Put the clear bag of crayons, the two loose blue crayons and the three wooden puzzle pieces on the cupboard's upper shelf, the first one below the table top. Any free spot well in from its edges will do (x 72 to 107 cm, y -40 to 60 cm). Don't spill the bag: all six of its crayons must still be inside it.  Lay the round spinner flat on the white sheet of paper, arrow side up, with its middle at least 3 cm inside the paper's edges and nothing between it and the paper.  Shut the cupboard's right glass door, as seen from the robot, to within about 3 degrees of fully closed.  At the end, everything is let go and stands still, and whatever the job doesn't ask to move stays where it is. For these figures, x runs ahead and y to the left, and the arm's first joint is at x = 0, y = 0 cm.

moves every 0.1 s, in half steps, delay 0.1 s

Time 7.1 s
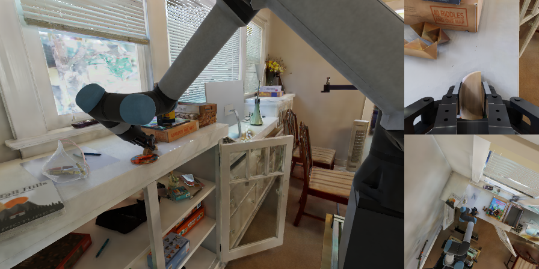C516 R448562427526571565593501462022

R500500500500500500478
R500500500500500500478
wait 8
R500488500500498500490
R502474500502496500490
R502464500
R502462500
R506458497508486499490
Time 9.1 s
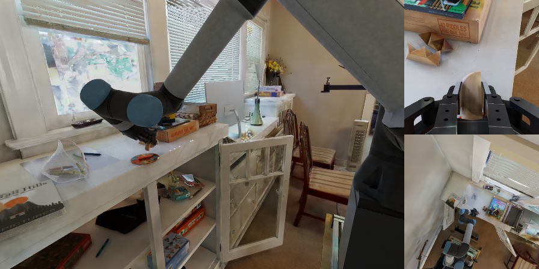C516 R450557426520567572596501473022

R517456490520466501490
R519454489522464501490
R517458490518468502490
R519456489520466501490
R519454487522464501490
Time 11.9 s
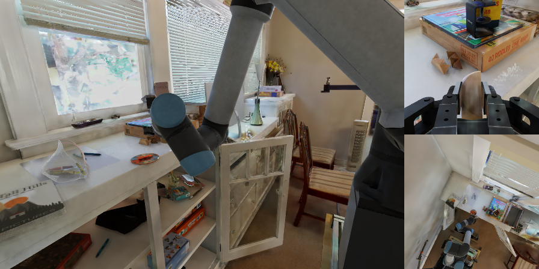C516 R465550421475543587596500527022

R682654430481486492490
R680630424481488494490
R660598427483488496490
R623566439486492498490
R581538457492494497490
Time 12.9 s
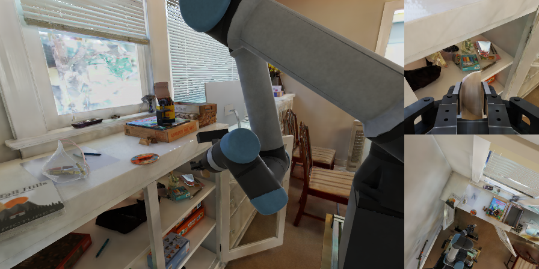C516 R498575408470554579594501535022

hold
hold
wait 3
R491508505500498498490
R468534518497492496490
R436574537493482493490
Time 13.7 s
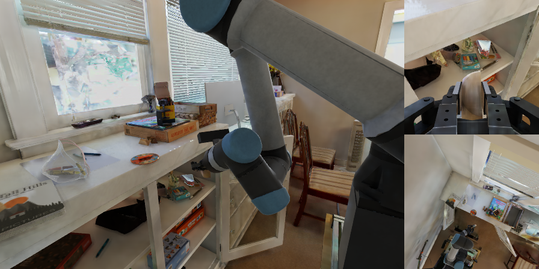C516 R498576408470555578593501535022

R401620557489470489490
R367666580486458488490
R346702599484448486490
R377666581489456489490
R373684591489450489490
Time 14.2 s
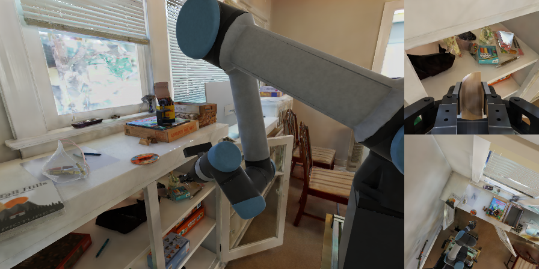C516 R483594417461561569586498550022

R376696597489446491490
R403658579491456495490
R403674587494450497490
R411678588494446501490
R415688592496440503490
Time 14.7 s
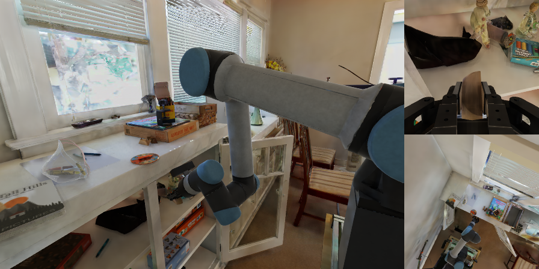C516 R466620430447566554571498571022

R427684590499440506490
R444664580501444508490
R460634566503452510490
R476598548503464508490
R486564530501478506490
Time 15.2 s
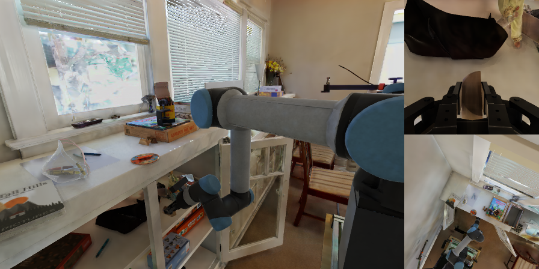C516 R455645443432564536547500588022

R494538515500488502490
R497520506500494502490
R498512502
R500508500
R500506500
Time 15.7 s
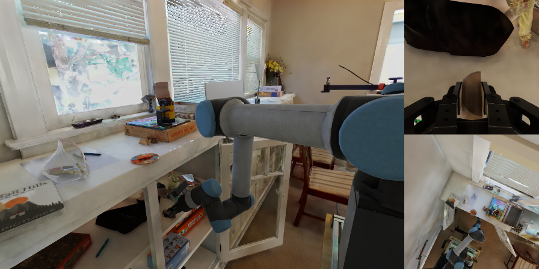C516 R454651445428562531541500591022

hold
hold
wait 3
R489502506497500496490
R479504509497500492490
R471506512494500489490
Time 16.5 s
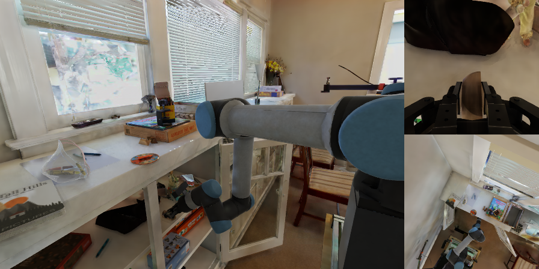C516 R454652446429563531540501591022

R464506517494500487490
R458504520494500487490
R456502520496500488490
R454504520497500490490
R454506520499500492490
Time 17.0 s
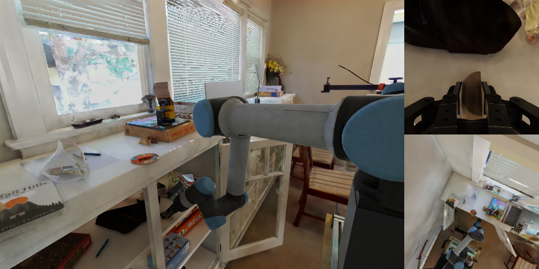C516 R450655447433569529541501591022

R458508520499500494490
R464512517
R471520512
R481518507
R488514502
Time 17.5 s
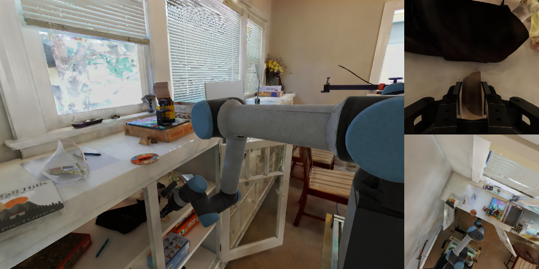C516 R444657450435571528541501591022

R494508499500500500517
R496502497500500500517
R497500496500500500517
R497498496500500500517
R503488496500500500516
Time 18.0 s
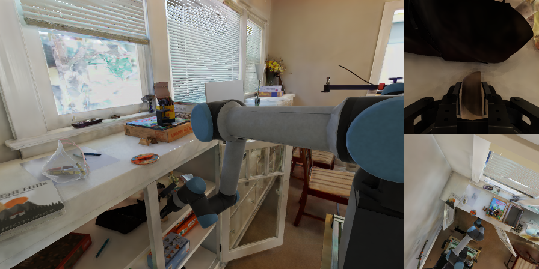C516 R443658451435571528541501591029

R509478493
R511474494
R514462496
R516456496
R514458500
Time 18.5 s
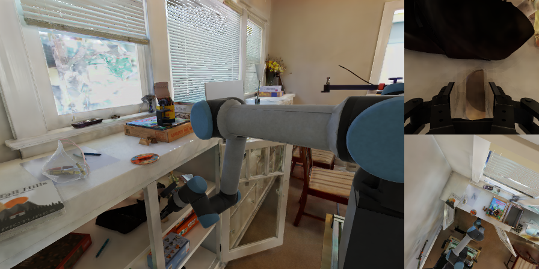C516 R445657449436571528541501591038

R516454500502500502540
R516452500502500502540
R514456500502500502540
R510464503502500502540
R507472505502500502538
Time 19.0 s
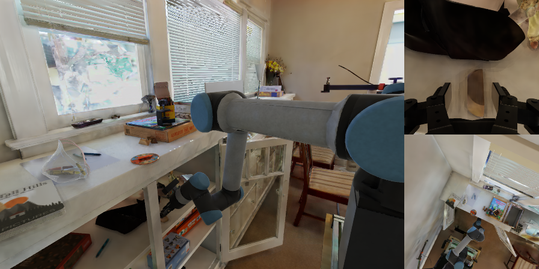C516 R448652447436571528541501591054

R503478508500500502524
R501482508500500502509
R499486508500498502507
R499490506
R499496504
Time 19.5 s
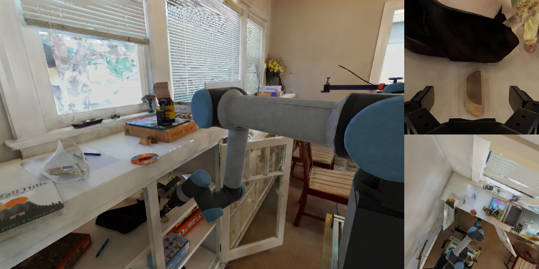C516 R448649448435571528541501591085

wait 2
R500504498
R500504498
R500504498
R500504498
R500504498
R500504498
R501504496
R501504496
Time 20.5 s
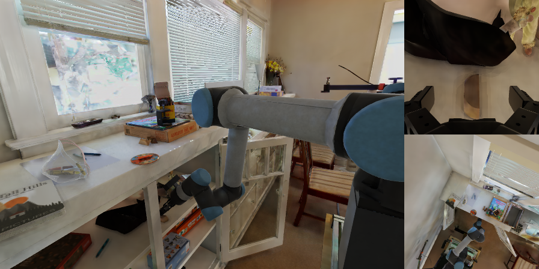C516 R448648449435570528540501592085

R509502493500506498500
R533492488495516495500
R568478477493532491500
R606456466491550489500
R643430453488564487500
R672408443490576487500
R689390435491582489500
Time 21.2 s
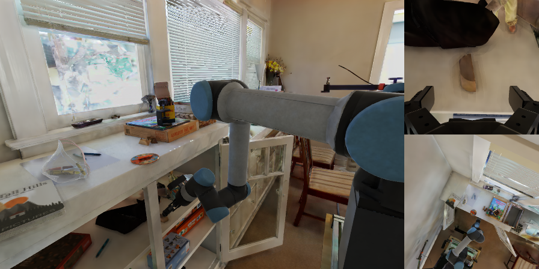C516 R460646444445575536556502583085

R691380435495580491500
R674384439497572492500
R637402452501556496500
R591430468502536498500
R552454481502522500500
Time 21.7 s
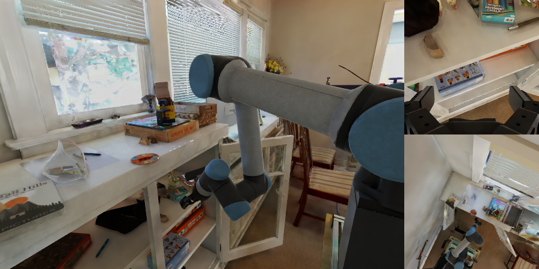C516 R486631434466579550583501555085

R525470493502510500500
R510480499
R502486502
R498488502
R498490502
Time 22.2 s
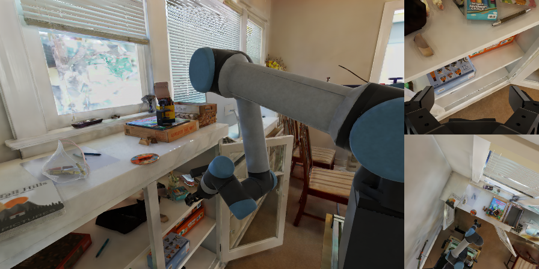C516 R492627432470579553587500549085

R498494502
R498496502
hold
hold
hold
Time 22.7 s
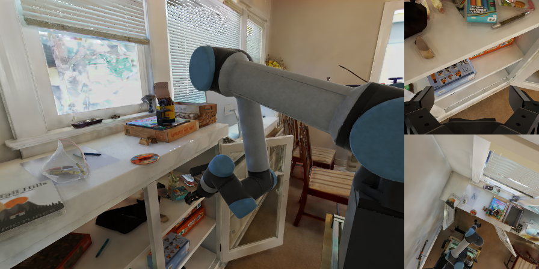C516 R491626433469579553587500549085

hold
R498496500500502500500
R490472501498510500500
R480438501496518499500
R471394494496530499500
R466350484497540496500
R466310470500548498500
R474278453504554497500
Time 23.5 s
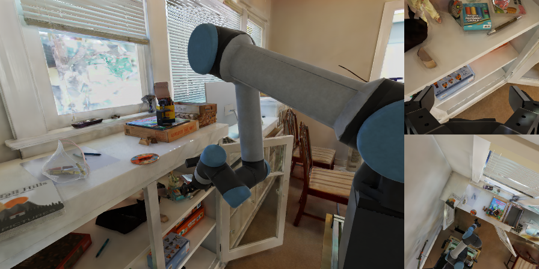C516 R488615433476580555592500540085

R485258435508556499500
R500248421512556500500
R508306434512542500500
R517314431514538502500
R525330432514532502500
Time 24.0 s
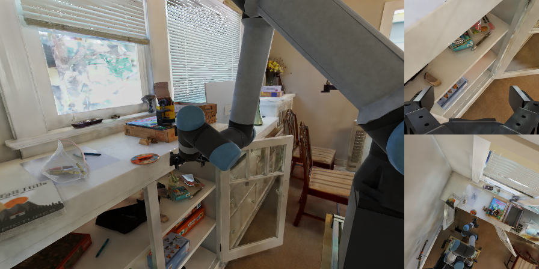C516 R485581424492578562599499513085

R530346436515528504500
R527376446512522502500
R521416463510516503500
R515450478506510501500
R508476487504506499500
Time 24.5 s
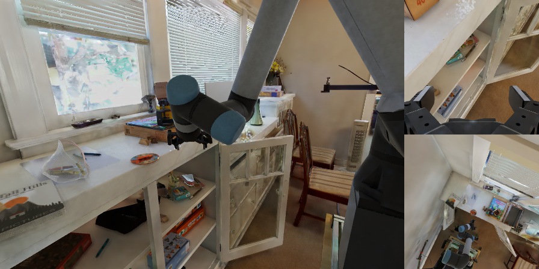C516 R488560416500573568600501500085

R505490493
R503496496
hold
hold
hold
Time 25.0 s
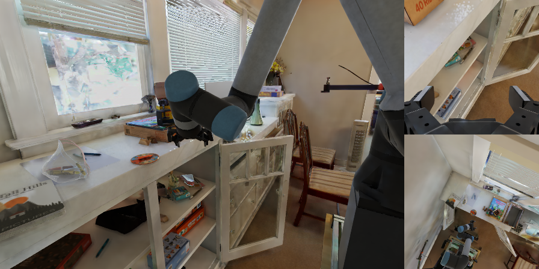C516 R489558415501572569600500498085

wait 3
R496502503
R483504510498502500500
R466508521498508500500
R442512536498512500500
R422516549496518501500
R401518559496524501500
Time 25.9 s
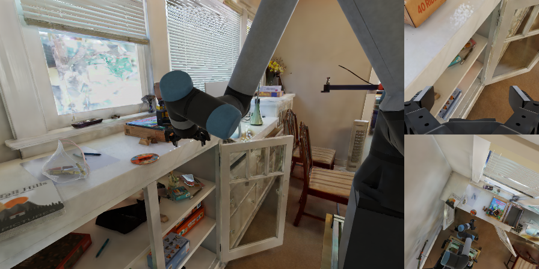C516 R486558417503573569600500495085

R382518570498528500500
R369516576498532498500
R361512581500534498500
R357508581500536498500
R357502579502536498500
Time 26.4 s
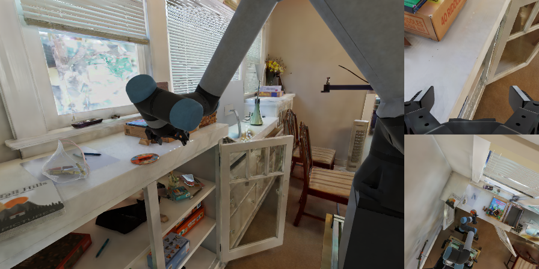C516 R468560427513573567598500481085

R361496577504538497500
R366490572505536495500
R375486565507536495500
R386482557507534495500
R400480549510532497500
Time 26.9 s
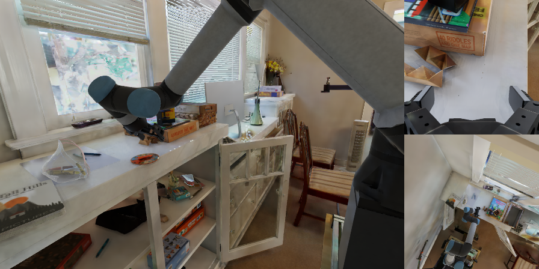C516 R448558438526572564593500462085

R413478542510528497500
R428478536510526497500
R441482528508522497500
R454486522506518497500
R468492514504512497500
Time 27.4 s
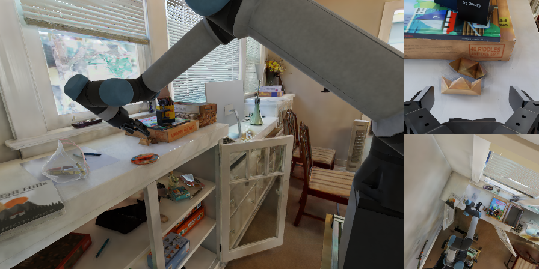C516 R435554445537568563586501449085

R479498509504508497500
R489502506
R494506503
R498508500
R498508500
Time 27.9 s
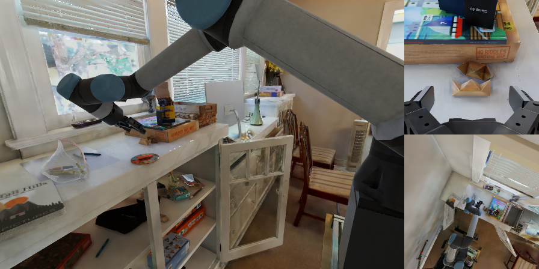C516 R432552446540567563584501445085

R500508500
R500506500
R500504500
hold
hold
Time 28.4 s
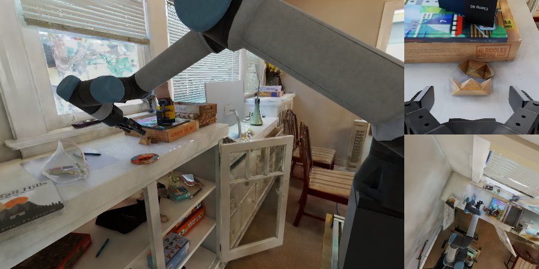C516 R432553446541567563584500445085

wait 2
R503508508498500502500
R508518513
R511526519496500503500
R515532522494500503500
R517538524494500503500
R520540526494500503500
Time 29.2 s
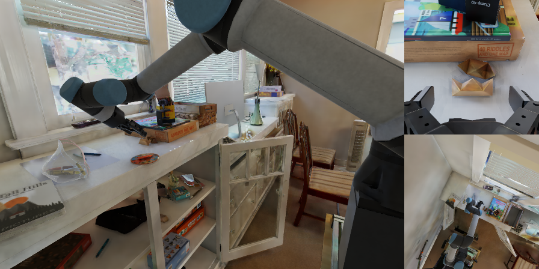C516 R432556448540568562584501445085

R520542526494500503500
R520542528494502503500
R520538526494502503500
R517536524
R517532520
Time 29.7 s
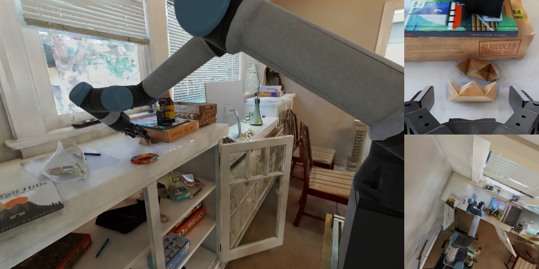C516 R435561451539570560584501445085

R512524515
R509516511
R507512507
R507508505
R506506503500500500460
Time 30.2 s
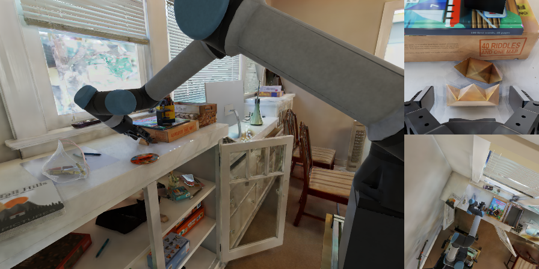C516 R436564453538571559584501445085

R504504503500500500460
R504502501500500500460
hold
R500498500500500500460
R498498500500500500460
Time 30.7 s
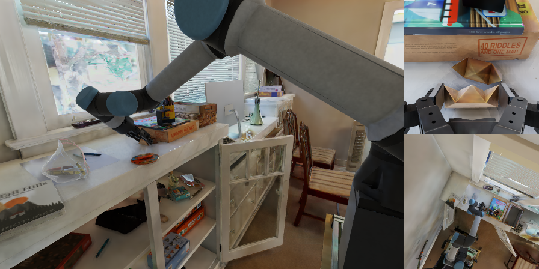C516 R437565453538571559584501445061

R500486500500498500460
R500474498502498500460
R502462498502496500460
R502460498
R505454495508490499490
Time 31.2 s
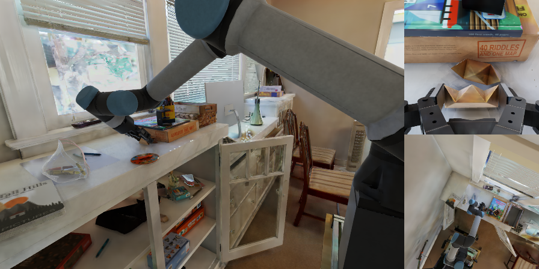C516 R437564453538571560584500446060

R509452493512482498490
R513450488516476498490
R516448486520470497490
R518446484520468497490
R518446484522468497490
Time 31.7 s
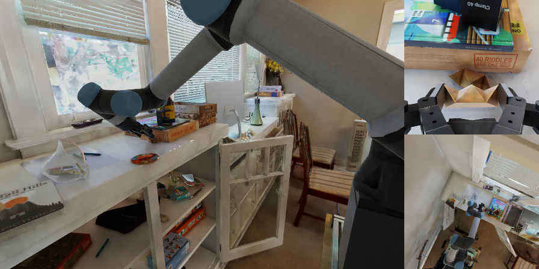C516 R439559453534567567589502454060

R520446481522466497490
R520446481522466497490
R520446481522466497490
R520446481522466497490
R520446481522466497490
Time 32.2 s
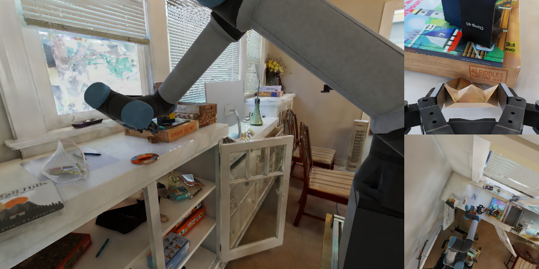C516 R443553451522559578595504470060

R520446481522468497490
R520446481522468497490
R519446479524466497490
R519446479522468497490
R519446479522466497490
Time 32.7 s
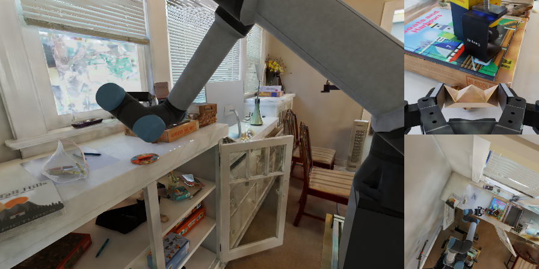C516 R446547448509550586599504487060

R519446479522466497490
R519448479522466497490
R520448481522466497490
R522448483522466499490
R522448483522468499490
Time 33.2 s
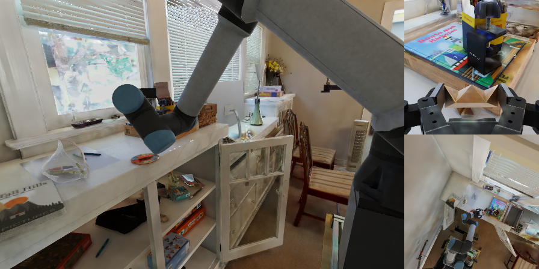C516 R449541446494540591600502505060

R517456488518476500490
R511466491512484500490
R505476495508490501490
R502482498504496501490
R500486498
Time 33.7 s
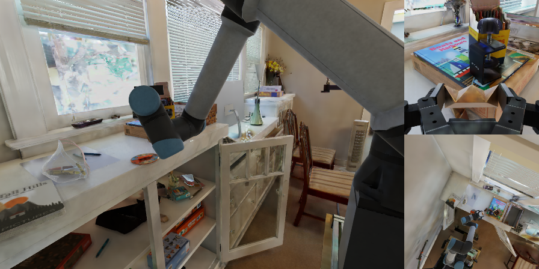C516 R452537444484533593599500517060

R498486500
R498488500
R498490500
R498494500
hold
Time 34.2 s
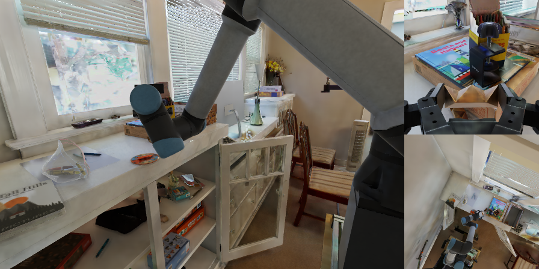C516 R452535444483532593598501518060

hold
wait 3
R507514493
R529546474500498498490
R564586447498496498490
R606628418498494498490
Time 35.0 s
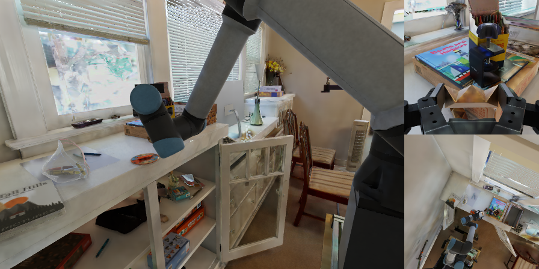C516 R453536443483532593598501518060

R647654388496492499490
R627628405496492499490
R649624392496492499490
R662610384496492499490
R674598378496492497490
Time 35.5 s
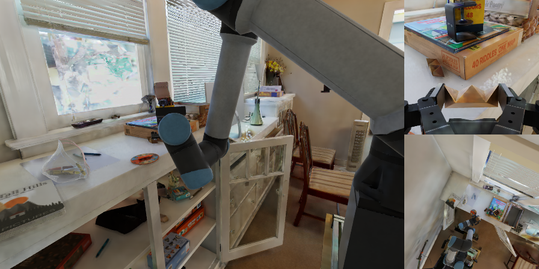C516 R471554430480533592598501521060

R668578383496492497490
R637554405496494499490
R594534435
R557520460
R529514478
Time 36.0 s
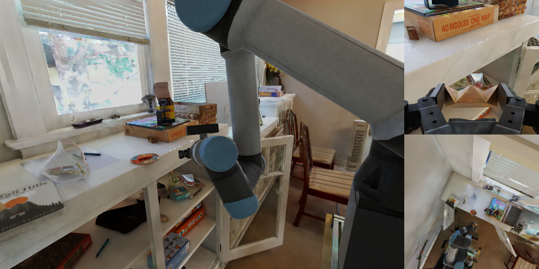C516 R492565415477535591597501524060

R515510488
R507508493
R502504498
hold
R494500503
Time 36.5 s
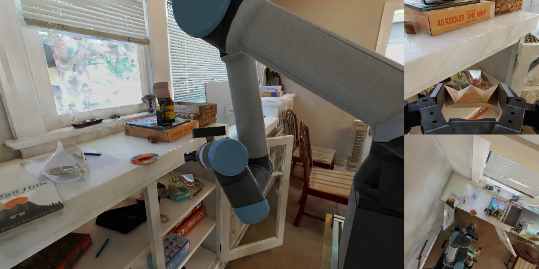C516 R496566412477535591597501524060

R494500503
R494498503
R496498503
hold
hold
hold
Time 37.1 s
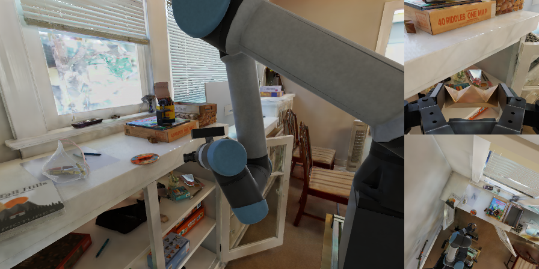C516 R495566413477536590597501524060

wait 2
R493506507500498498490
R473534522497494496490
R443576546493488495490
R411628574489480491490
R386678602485472490490
R369724626482464488490
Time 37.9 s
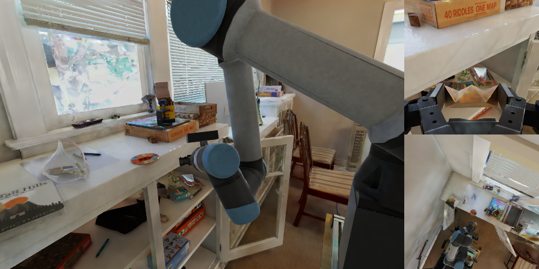C516 R489573417474538589596500529060

R399686604487470490490
R400708614487466492490
R409728621487462492490
R432686596489468493490
R437706603489464495490
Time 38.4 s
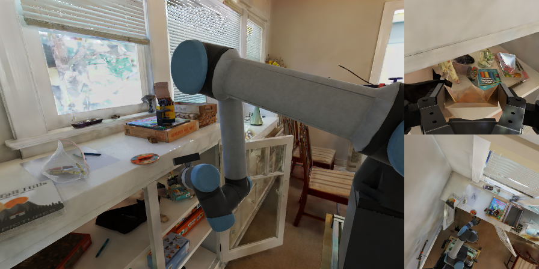C516 R471603435461545580589498545060

R449716604489462495490
R459730604490458497490
R474684580492466499490
R485676571494466499490
R495658557496470501490
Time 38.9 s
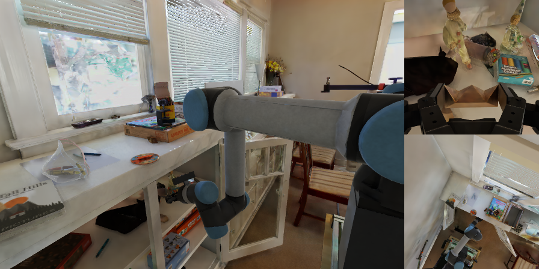C516 R463633450447550569579499562059

R502642546496472501490
R506614533498478500490
R509580521498484500490
R509552509498492500490
R508532503
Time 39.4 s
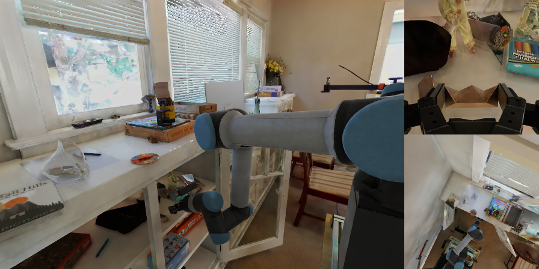C516 R462650457438550561570500571059

R506522499
R506516497
R506514497
R505512495
R506508497
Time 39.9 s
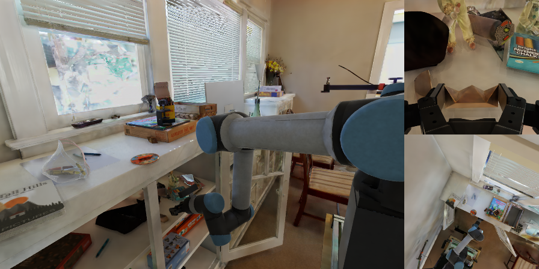C516 R462653458437550560569500572059

R504504497
hold
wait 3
R491500507496500497490
R482502516493500491490
R473504526488500487490
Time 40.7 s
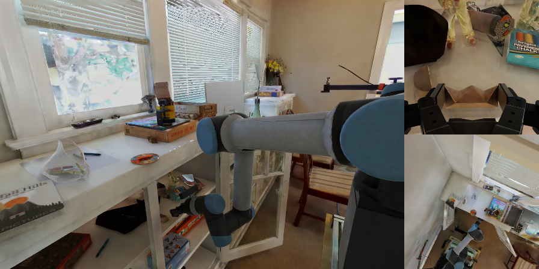C516 R463654457438551559569501572059

R473500524491500489490
R469498528488498487490
R467498528488498487490
R464498533486498486490
R467496528490500487490
